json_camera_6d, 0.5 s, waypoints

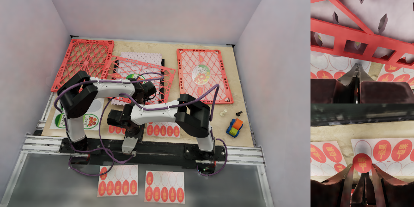R -89 126 861, 2 46 89, -99 -9 7, 32. L -88 79 917, -1 45 89, 100 -1 2, 0. Camera 867, 2 -46 -89
{"right": {"position": [-0.089, 0.126, 0.861], "rotation": [-0.118, 0.885, -0.451, -0.993, -0.095, 0.075], "gripper": 0.032}, "left": {"position": [-0.088, 0.079, 0.917], "rotation": [-0.017, -0.892, 0.451, 1.000, -0.011, 0.017], "gripper": 0.000}}

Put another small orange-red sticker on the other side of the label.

{"right": {"position": [-0.090, 0.118, 0.846], "rotation": [-0.111, 0.887, -0.449, -0.994, -0.097, 0.053], "gripper": 0.022}, "left": {"position": [-0.087, 0.084, 0.922], "rotation": [-0.028, -0.885, 0.465, 0.999, -0.012, 0.038], "gripper": 0.000}}
